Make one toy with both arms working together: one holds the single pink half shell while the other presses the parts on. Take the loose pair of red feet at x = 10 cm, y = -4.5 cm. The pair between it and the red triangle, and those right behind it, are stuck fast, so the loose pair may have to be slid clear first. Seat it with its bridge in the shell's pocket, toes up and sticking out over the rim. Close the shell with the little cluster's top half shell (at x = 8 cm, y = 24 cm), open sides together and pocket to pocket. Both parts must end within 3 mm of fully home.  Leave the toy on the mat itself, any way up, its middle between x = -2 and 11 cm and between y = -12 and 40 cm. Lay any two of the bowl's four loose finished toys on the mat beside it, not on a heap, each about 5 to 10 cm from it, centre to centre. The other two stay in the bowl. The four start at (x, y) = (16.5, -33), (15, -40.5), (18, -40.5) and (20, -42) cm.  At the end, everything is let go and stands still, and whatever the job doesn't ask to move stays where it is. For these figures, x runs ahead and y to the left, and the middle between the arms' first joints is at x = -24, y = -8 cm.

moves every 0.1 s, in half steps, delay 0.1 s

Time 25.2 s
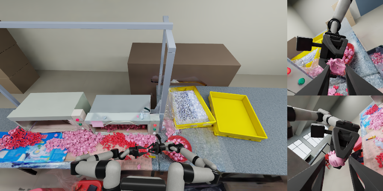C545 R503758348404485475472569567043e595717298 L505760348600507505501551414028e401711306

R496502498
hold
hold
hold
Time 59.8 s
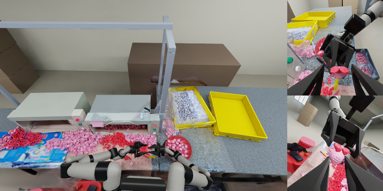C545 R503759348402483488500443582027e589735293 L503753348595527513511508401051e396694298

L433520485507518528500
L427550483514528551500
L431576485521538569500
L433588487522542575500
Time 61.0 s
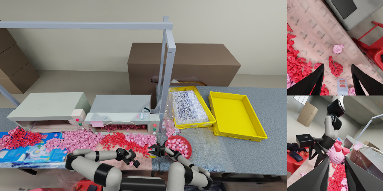C545 R503759348402483488500443582027e589735293 L468796340503600498432501427051e404690308

L502548502
L502534498
L504516498
L500508500
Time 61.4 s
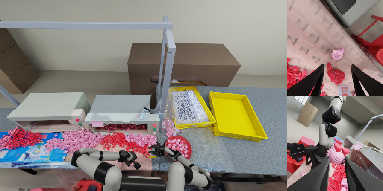C545 R503759348402483488500443582027e589735293 L468804340499600499430499428051e406696312

L498504500
L498504502
L498504500
L498504500
hold
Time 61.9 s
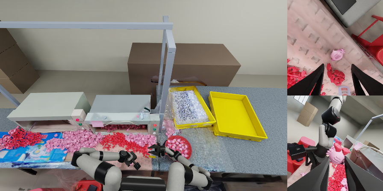C545 R503759348402483488500443582027e589735293 L468805340499600499430499429051e406696313

hold
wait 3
L500506504500500500495
L500512506500500498495
L502524506500502498494
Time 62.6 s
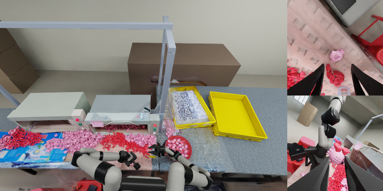C545 R503759348402483488500443582027e589735293 L467806340499600499430499428048e407697313

L504530508
L506528504
L506522500
L506514502
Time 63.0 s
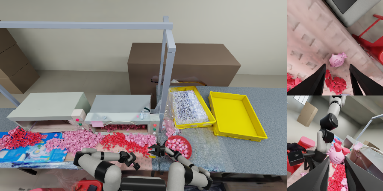C545 R503759348402483488500443582027e589735293 L467812341499600499430499429044e408701314

L504510502
L506502504
L506500502
L506500502
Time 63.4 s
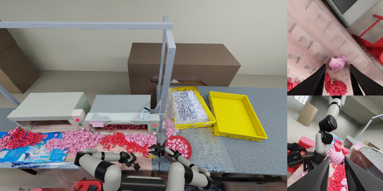C545 R503759348402483488500443582027e589735293 L467813341499600499430499429044e408702314

L506500502
L506500504
L506500502
L506500502
L506500502
L506500502500502500495
L506500502500502500495
L504500502500502500492
L502500500498500500492
L500500498498500500492
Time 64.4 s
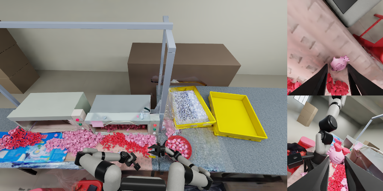C545 R503759348402483488500443582027e589735293 L468813341500600499429499429035e408702315

L498500498500500500492
L498500500500500500492
L498500498498500500492
L498488496498500500495
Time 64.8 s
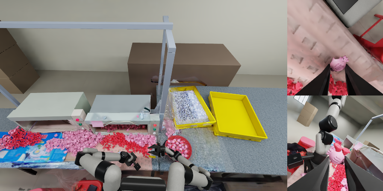C545 R503759348402483488500443582027e589735293 L468813341500600499429499430027e408702315

L496476498500498500495
L494444498500496498506
L498420500500498494500
L510404508500492468500
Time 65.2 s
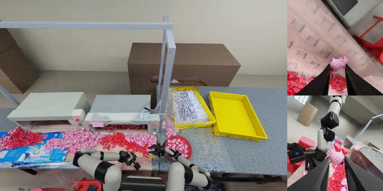C545 R503759348402483488500443582027e589735293 L468807341502600499430501429027e406698312

L527398511499486442500
L531400523500482426500
L533408520500482424500
L537414514498482422500
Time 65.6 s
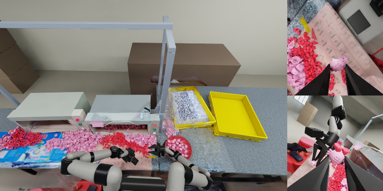C545 R503759348402483488500443582027e589735293 L476787343543590499441527424027e399688301

L533420510496482424500
L535418516496482424500
L539416514496482422500
L545424514496484426500
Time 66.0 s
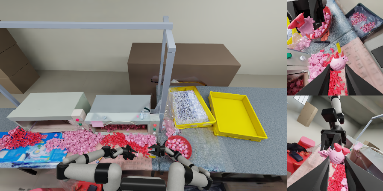C545 R503759348402483488500443582027e589735293 L484769345584554505472551419027e396689297

L551432514497484432500
L559464509498492460500
L556492505499498484500
L540502508
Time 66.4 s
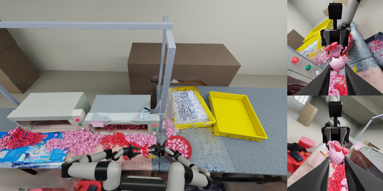C545 R503759348402483488500443582027e589735293 L494759347597521511498555417027e397697300

L526498507
L512498503
L506498504
L502498504
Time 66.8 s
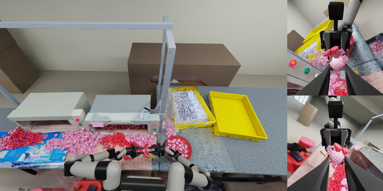C545 R503759348402483488500443582027e589735293 L498760348597520511498555416027e398700302

L502498504
L502496504
L502496502
hold
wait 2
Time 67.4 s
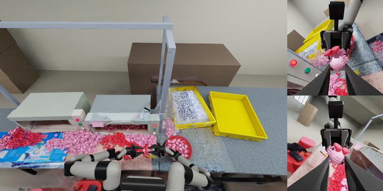C545 R503759348402483488500443582027e589735293 L498760348597520512499555417027e398700302

L504498500
L506498500
L508496500
L510494500
L510496500
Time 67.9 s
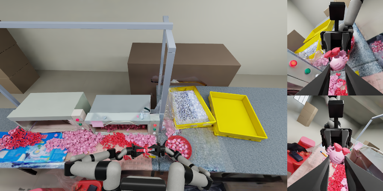C545 R503759348402483488500443582027e589735293 L499760348597520512499555417027e398700302

L508496500
L504496500
hold
hold
